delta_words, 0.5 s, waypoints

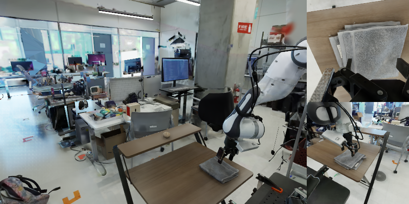R 414 601 820, -14 99 5, -88 -10 -45, 88. Camera 676, 0 28 96, 100 0 0

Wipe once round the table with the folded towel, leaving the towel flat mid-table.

R right 12 down 14 near 21 tipnear 1 ccw 2 tipright 1
